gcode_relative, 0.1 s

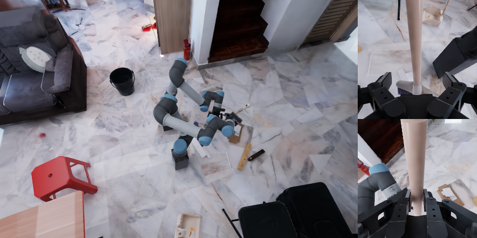R 434 -219 753, 54 62 -57, 54 -78 -33, 18. L 389 -96 468, -36 -62 -70, -93 25 26, 85. Camera -175 -786 1945, 15 48 -86, 96 -29 0

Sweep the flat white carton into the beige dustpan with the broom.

T1 G91 G1 X0.0 Y0.0 Z0.0 A0.0 B0.0 C0.0 S0.0
T2 G91 G1 X-2.1 Y-3.4 Z-4.0
